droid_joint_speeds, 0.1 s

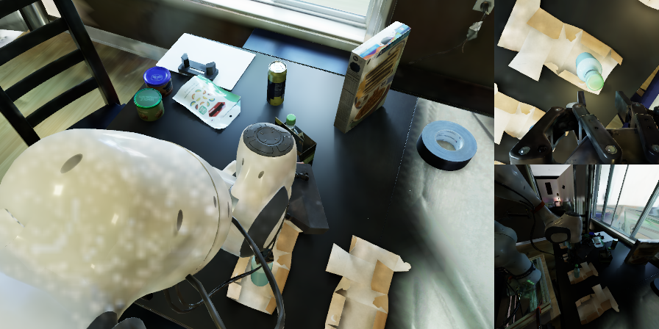R joints -3 -15 -19 -164 -8 149 -126, 329 -116 202, -1 2 -100, -92 -38 0, 43. Camera 0 -175 955, 56 14 -81, 24 -97 0

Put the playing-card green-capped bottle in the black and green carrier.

[0.00, 0.01, 0.00, 0.01, 0.00, -0.01, -0.01, 0.50]
